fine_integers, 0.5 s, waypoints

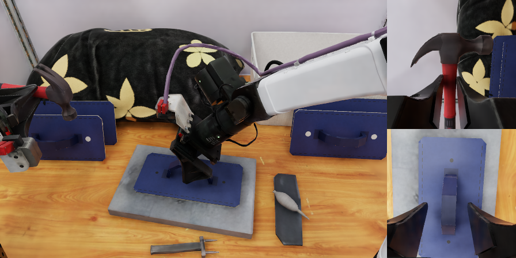R 262 10 69, 6 69 -72, 99 -11 -3, 65. L 283 298 236, 75 -66 -1, -2 -1 -100, 22. Camera -155 -23 549, 75 4 -67, 3 -100 -2
26246,1023,6884,-18891,-16644,-7299,6472,28302,29802,23628,-8011,17246,-17259,2241

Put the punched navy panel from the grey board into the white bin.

26677,1412,6607,-19068,-16523,-7536,6589,28363,29838,23544,-8002,17261,-17287,0
